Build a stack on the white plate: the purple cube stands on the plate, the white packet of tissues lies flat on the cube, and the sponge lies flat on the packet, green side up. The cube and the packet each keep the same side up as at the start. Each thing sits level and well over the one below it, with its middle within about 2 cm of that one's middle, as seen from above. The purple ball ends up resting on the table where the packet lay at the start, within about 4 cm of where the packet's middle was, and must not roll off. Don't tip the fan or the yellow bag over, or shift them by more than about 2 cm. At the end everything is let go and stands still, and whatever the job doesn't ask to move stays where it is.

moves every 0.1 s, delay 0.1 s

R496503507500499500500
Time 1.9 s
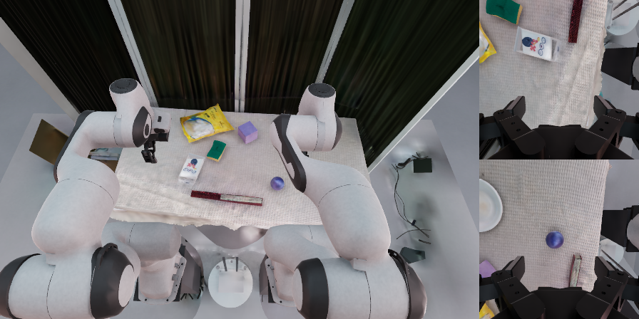C560 R556717380500600498498498400085e552631264 L428716384500600501499501400085e427631265

R492507513500497500500
R486513523500495500500
R483515528500495500500
R482515529500495500500
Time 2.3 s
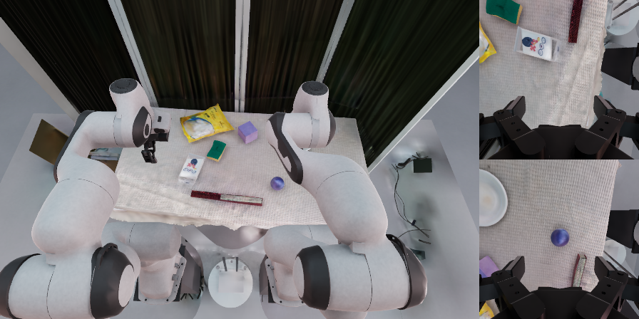C560 R550722389501600498505498400085e553627274 L428716384500600501499501400085e427631265

R483514528500494501500
R484514528500494501500
R484515528500494500500
R482516529500494500500
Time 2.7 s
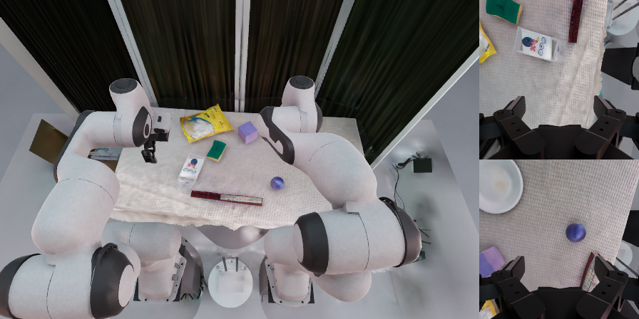C560 R543728400501600499514498401085e552623289 L428716384500600501499501400085e427631265

R482516528500494500500
R484516528500495500500
R484516528500495500500
R484516528500494501500
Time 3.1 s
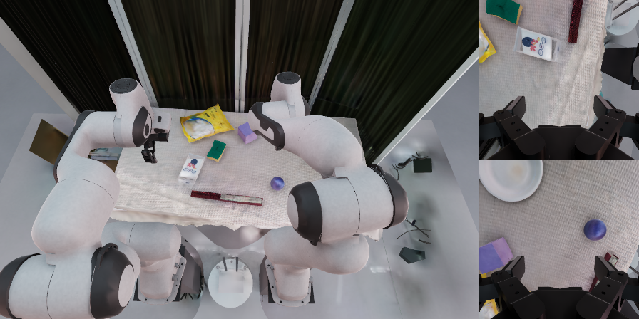C560 R538734410501600499521499402085e551623303 L428716384500600501499501400085e427631265

R484516528500494500500
R485517528500494500500
R483517528500494500500
R484518528500494500500
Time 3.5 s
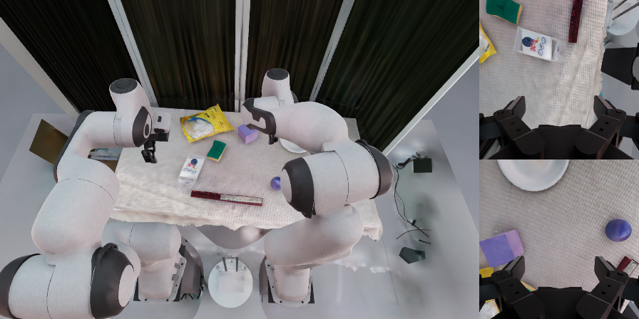C560 R531742422500600499530499404085e549625317 L428716384500600501499501400085e427631265

R485517527500494500500
R485518527500494500500
R485519527500494500500
R485520527500495500500
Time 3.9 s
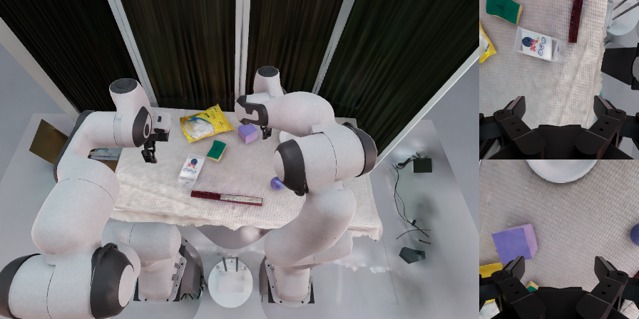C560 R525749433500600499538499408085e547629331 L428716384500600501499501400085e427631265

R485521527500495500500
R486521526500494500500
R486521526500494500500
R487521523500494500500
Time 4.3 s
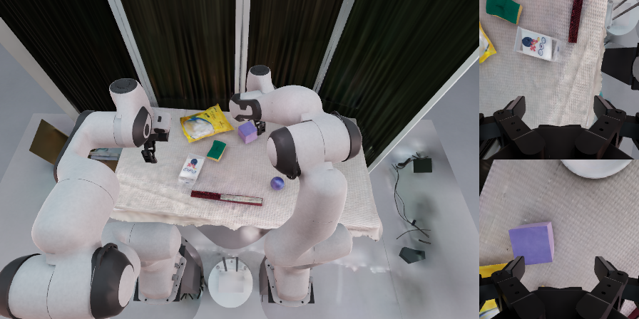C560 R519758443500600499546499411085e545636343 L428716384500600501499501400085e427631265

R489519519501495500500
R493516514501497500500
R495513510500497500500
R496511508500497500500
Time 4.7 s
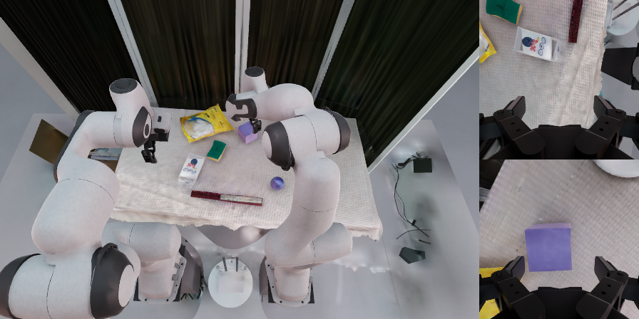C560 R515765449500600500551500414085e543642351 L428716384500600501499501400085e427631265

R497510507500497500500
R498509506
R498507505500498500500
R499507504
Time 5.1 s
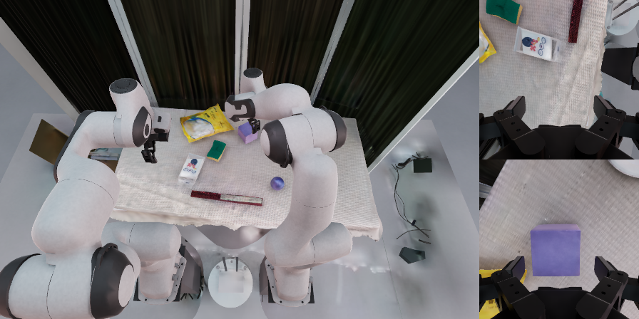C560 R515768451500600500554500416085e542644353 L428716384500600501499501400085e427631265

R500507503500498500500
R500508503
R500507503500498500500
R500504502
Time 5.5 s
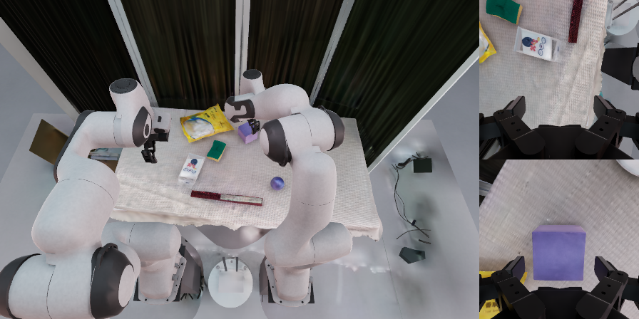C560 R514771452500600500556500417085e542646355 L428716384500600501499501400085e427631265

hold
hold
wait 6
R500509500
R501515500500501500500
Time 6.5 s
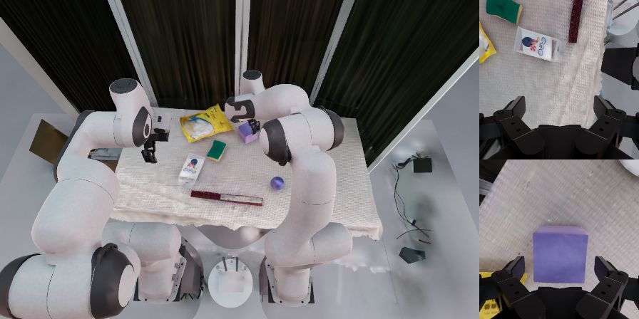C560 R514773452500600499556500417085e542647356 L428716384500600501499501400085e427631265

R501516500
R501511501
R500507500
R500508500
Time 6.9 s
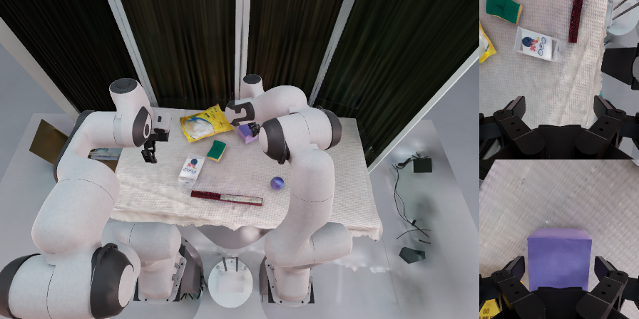C560 R515777452500600499556500417085e542649358 L428716384500600501499501400085e427631265

R500509500
R500507501
R500504501
R500504501500501499460
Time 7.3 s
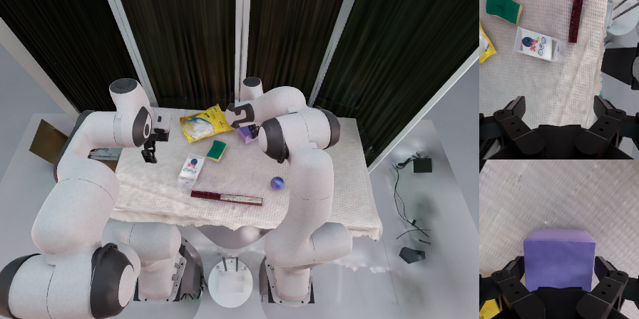C560 R515781452500600499556500417085e542650359 L428716384500600501499501400085e427631265

R500505500500501499460
R500504500500500500460
R501502500501500500460
R501500501501500500460
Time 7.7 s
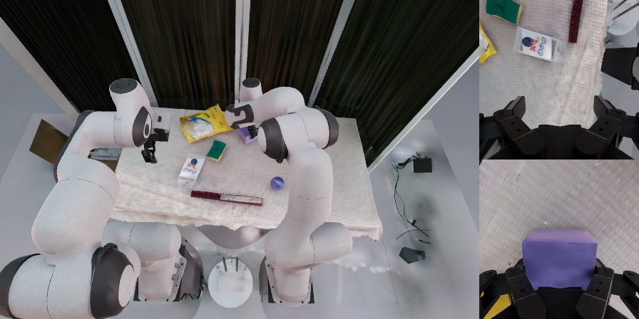C560 R514782452500600500555500417060e541651360 L428716384500600501499501400085e427631265

R501501499500500500460
R501500499500500500460
R501500499500500500460
R501492499500498500490
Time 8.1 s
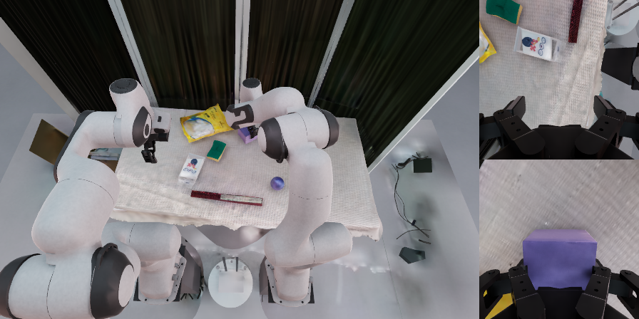C560 R514782452500600500555500417060e542650359 L428716384500600501499501400085e427631265

R502484499500496500490
R511474499500493500490
R520471499500491500490
R530478498500491500490
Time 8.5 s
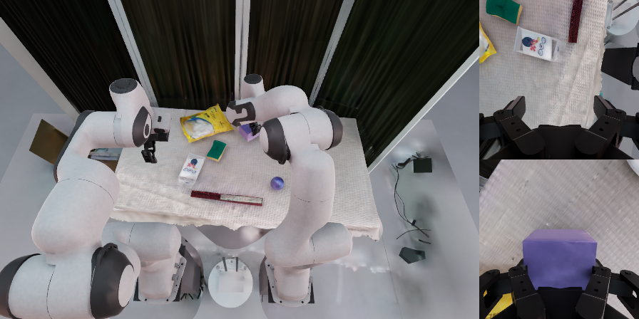C560 R521772452500600500564500424060e545646356 L428716384500600501499501400085e427631265

R532485498499491500490
R532492498499491500490
R533492499500490500490
R534493498500490501490
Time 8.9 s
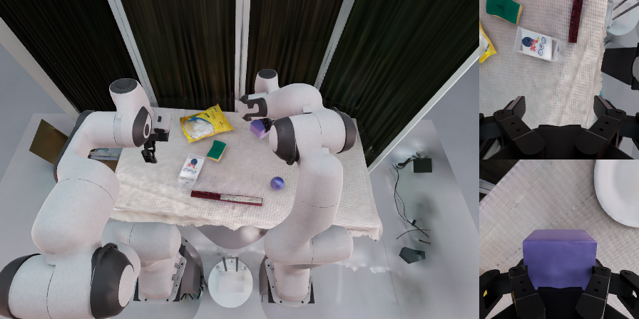C560 R535768451501600500575499434060e550643352 L428716384500600501499501400085e427631265

R533495498500491501490
R532497499500491501490
R532498498500491500490
R533499498500491500490
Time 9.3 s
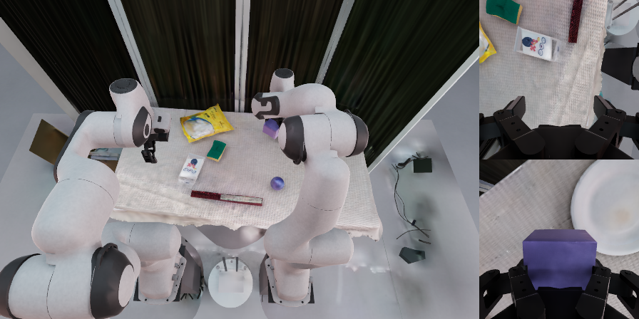C560 R548768450500600499582499443060e555641351 L428716384500600501499501400085e427631265

R534501499501490500490
R533504500501490501490
R533505499500491501490
R532507500500491500490
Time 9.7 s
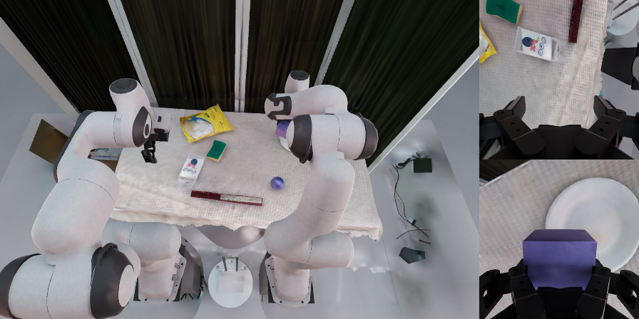C560 R565769448500600500590500457060e561641350 L428716384500600501499501400085e427631265

R528509501500491500490
R516507501500495500490
R512508501500496501490
R511508502500494500490
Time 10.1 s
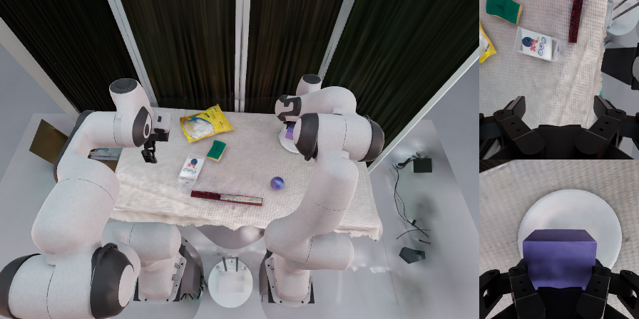C560 R572773448500600499594500466060e564643352 L428716384500600501499501400085e427631265

R513511501500494500490
R509508502501497500490
R502506502501498500490
R499506501500497500490
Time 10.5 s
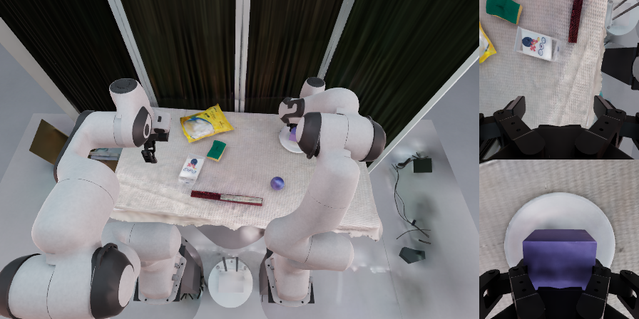C560 R576776448500600500596500471060e566645353 L428716384500600501499501400085e427631265

R500508501
R501507502500498500490
R501504502
R500505501
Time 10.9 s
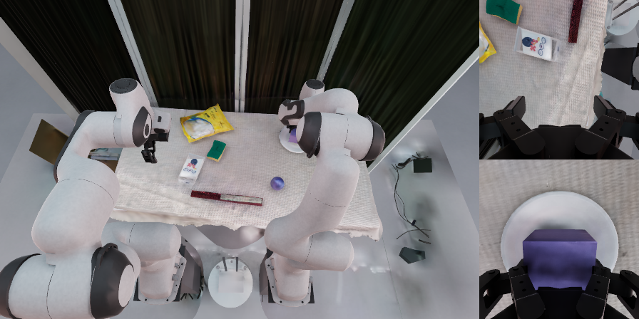C560 R576779448500600499596499473060e566646354 L428716384500600501499501400085e427631265

R500506502
R500505502500500500525
R500502502500500500525
R500500502501500500525
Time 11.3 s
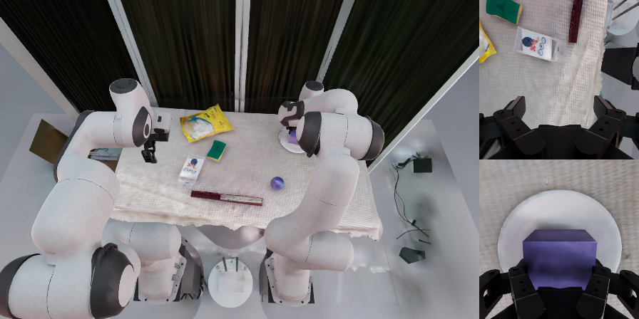C560 R576781448500600500596500473070e567647355 L428716384500600501499501400085e427631265

R500500501500500500519
R500500500500500500510
hold
hold
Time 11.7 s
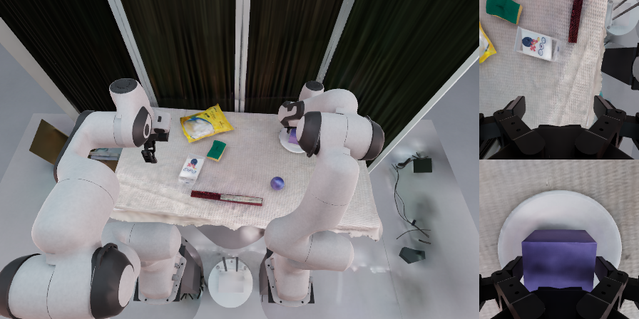C560 R576781448500600499596500473085e567646355 L428716384500600501499501400085e427631265

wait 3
R500491501 L493496500
R500483500 L485492500
R500470499 L476487498
R499464498 L475486497
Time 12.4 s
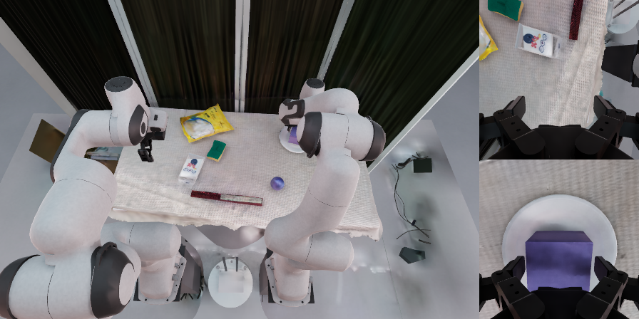C560 R576775449501600500596499473084e566644353 L422713384500600501499501400085e428631264

R499475498 L483490498
R488482493 L484491499
R477485489 L480490499
R478484489 L481490499
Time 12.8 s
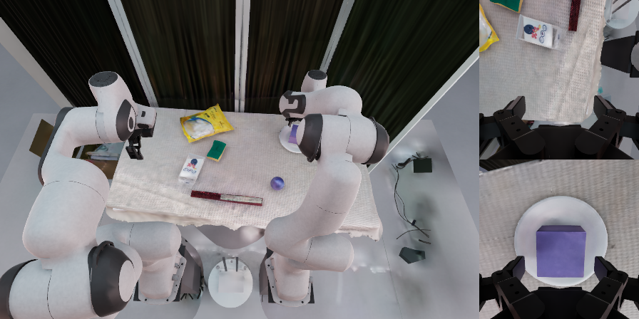C560 R572765447500600500596500473084e564640348 L414708384500600502499502400085e428631264

R477486488 L482490499
R475494487 L482490500498500500500
R466496485 L480490499
R464494485 L484492500
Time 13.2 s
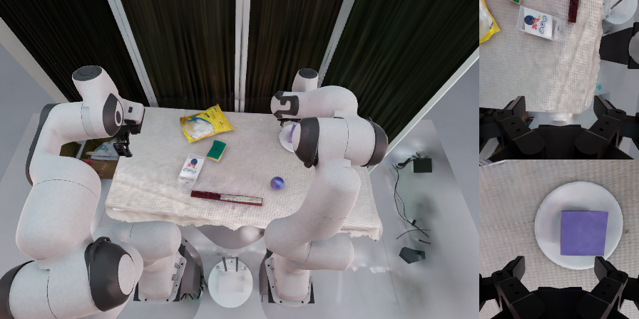C560 R558761442501600500596499473084e559635342 L406704384501600500499500400085e428631265

R468496485 L495498500
R470498486
R468498486
R467498485
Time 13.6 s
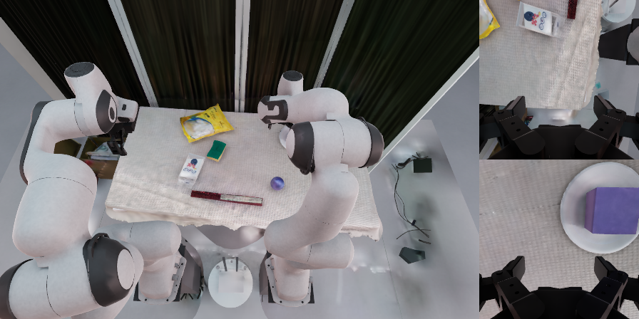C560 R545760437501600500596499473084e555633339 L405703384501600500499500400085e427630266

R467499485
R468500485500501501500
R468500486
R468500485
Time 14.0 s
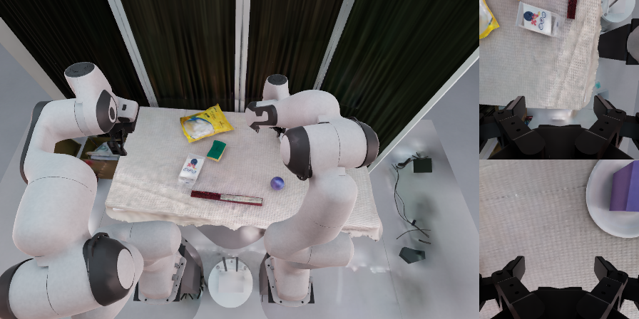C560 R531760432500600499596500473084e551632336 L405703384501600500499500400085e427630266

R467501485
R468501485500501500500
R469502486
R469502486
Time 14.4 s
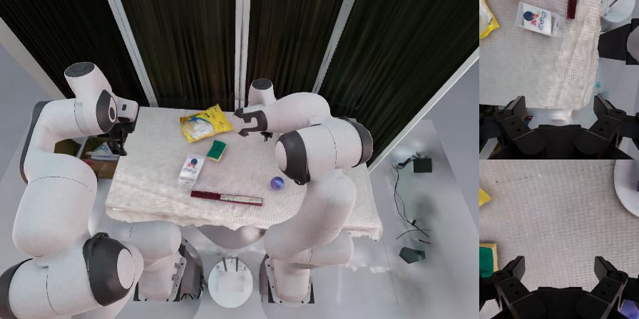C560 R519761428500600499596500472084e548631335 L405703384501600500499500400085e427630266

R468502486
R469502486
R469503487
R469505487
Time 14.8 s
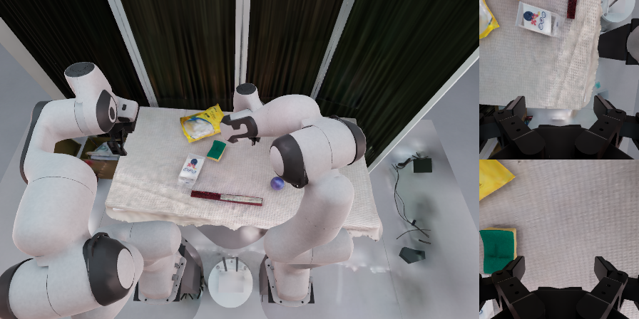C560 R505761423500600499596500472084e545631335 L405703384501600500499500400085e427630266

R468506487500501500500
R469505487
R469504488
R468505488
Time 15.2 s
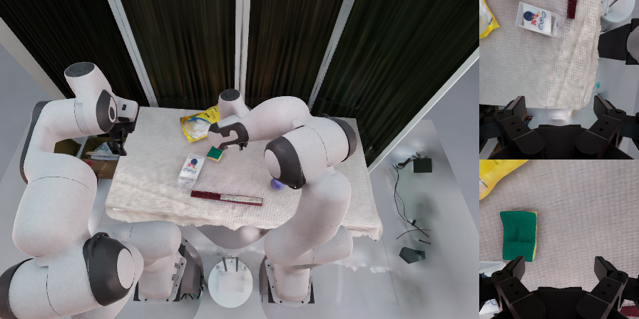C560 R489764417500600499596500472084e541633336 L405703384501600500499500400085e427630266

R468506488
R468507487
R469507488
R468507488501501499500
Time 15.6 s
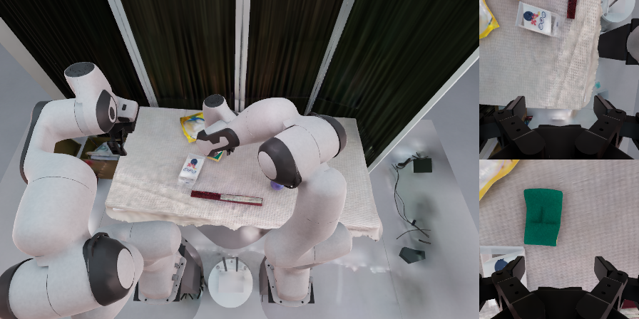C560 R475766412500600500596500471084e536635338 L405703384501600500499500400085e427630266

R469508488
R469509488
R470510489
R470511489
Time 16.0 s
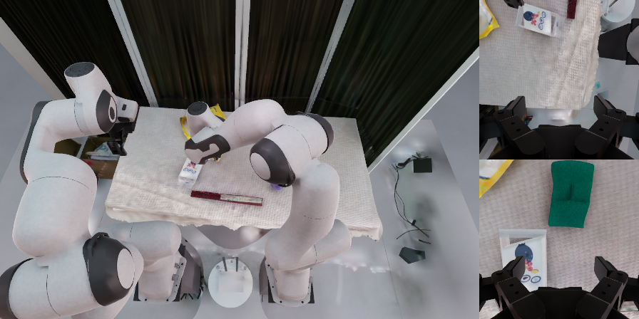C560 R462770407500600500596500471084e531638341 L405703384501600500499500400085e427630266

R472512489
R476511491
R483509495
R487509497500501500500
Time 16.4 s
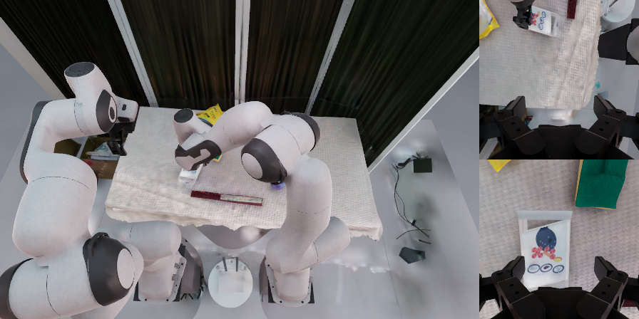C560 R452774403500600500596500471084e526641344 L405703384501600500499500400085e427630266

R490509497
R492508497
R494506498
R495504499
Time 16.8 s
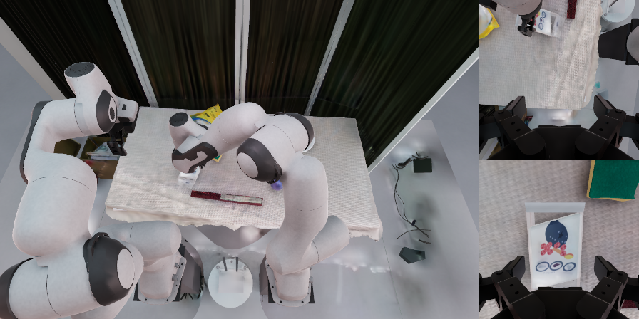C560 R449777402500600500595500470084e524643346 L405703384501600500499500400085e427630266

R496506499
R497507499
R498508499
R498506500
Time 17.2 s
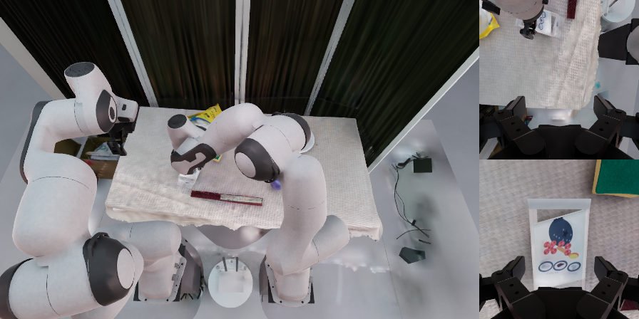C560 R448779402500600500595500470084e523645347 L405703384501600500499500400085e427630266

R499503500
hold
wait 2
R501507500
R501512500
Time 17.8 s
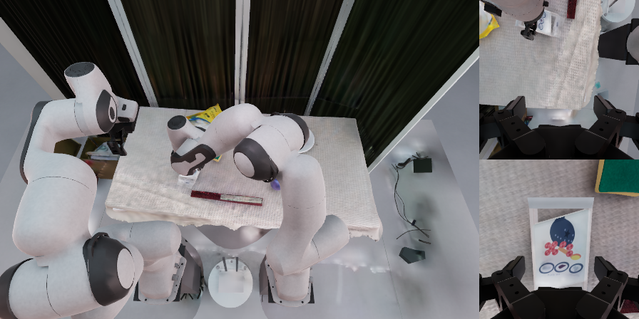C560 R448780402500600500595500470084e522646348 L405703384501600500499500400085e427630266

R500513500
R500510501
R499506501
R499507500
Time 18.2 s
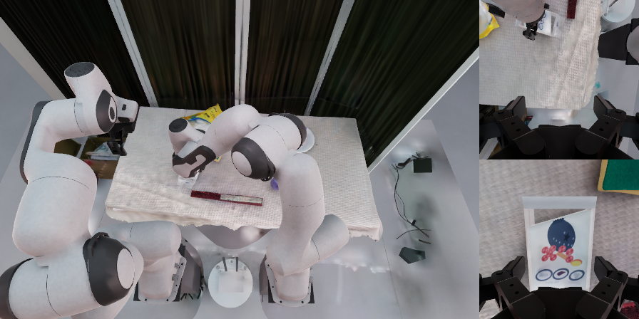C560 R448785402500600500595500470084e521648349 L405703384501600500499500400085e427630266

R499509500
R500506501
R500505501500501500460
R500505501500501500460
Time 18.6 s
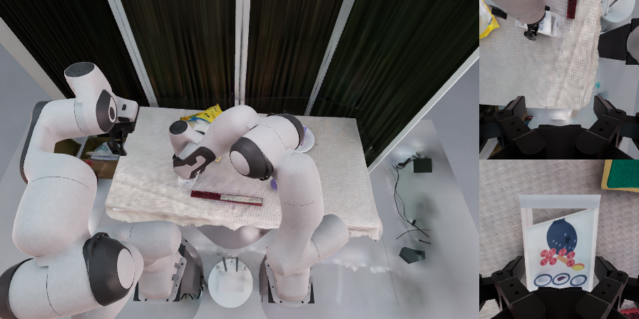C560 R448787402500600500595500469081e520649350 L405703384501600500499500400085e427630266

R499504500500500500460
R499502500500500500460
R500503500500500500460
R500503500500500500460
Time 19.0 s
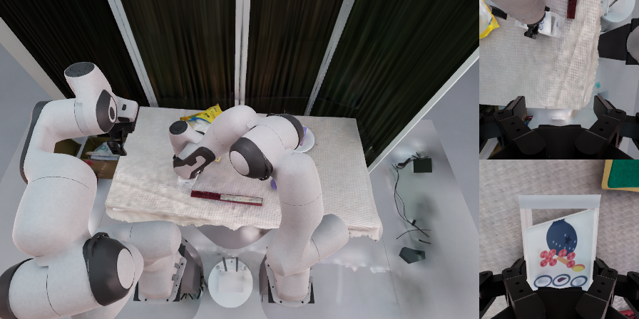C560 R448787402500600500595500469069e520649350 L405703384501600500499500400085e427630266

R500503500500500500460
R500503500
R500503500
R500503500
R500494500
R500486500
R502470500
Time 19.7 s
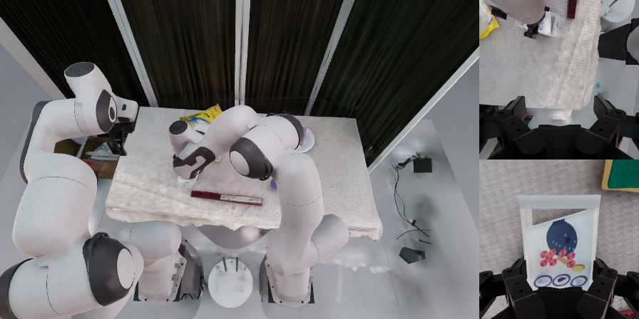C560 R448784403500600501595500469069e522646348 L405703384501600500499500400085e427630266

R504461499
R516459503
R526463507
R532473510
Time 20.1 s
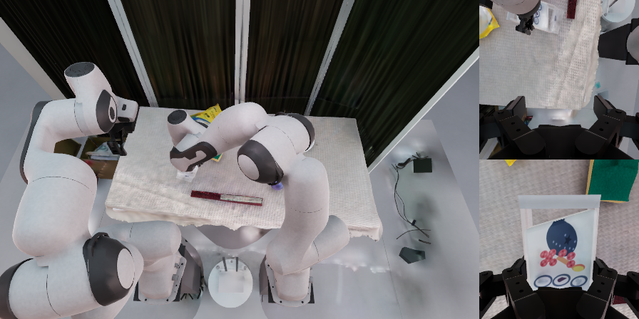C560 R453769405501600501595500469069e527640342 L405703384501600500499500400085e427630266

R530480510
R528487508
R529487509
R532487510
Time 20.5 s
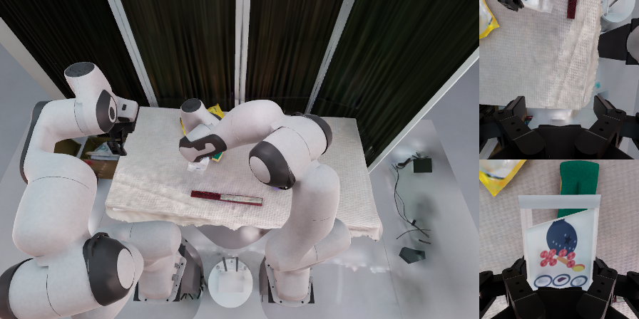C560 R466762409501600501595500469069e533635337 L405703384501600500499500400085e427630266

R531489510499499501490
R531492510
R532493511
R532493511
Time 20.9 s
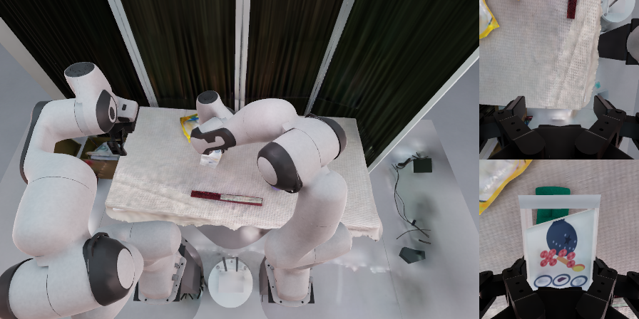C560 R480758414500600500595500470069e538632334 L405703384501600500499500400085e427630266

R532493510
R532494510500499500490
R532495511
R532496511
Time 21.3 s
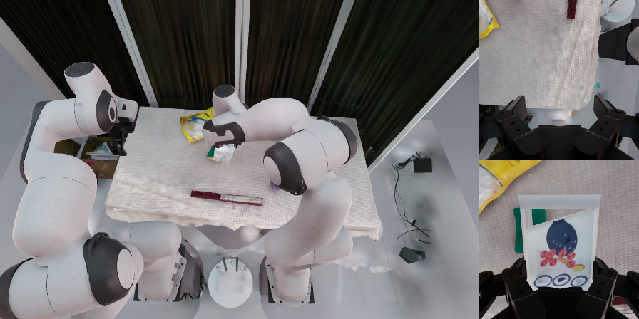C560 R495756420500600501595500470069e542630331 L405703384501600500499500400085e427630266

R532497511
R533497511
R532497511
R531498511499499500490
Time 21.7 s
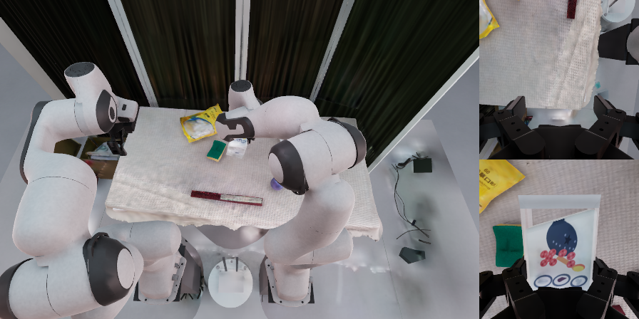C560 R509755424501600500596500470069e545629331 L405703384501600500499500400085e427630266

R531498511
R531499512
R532499513
R532501512
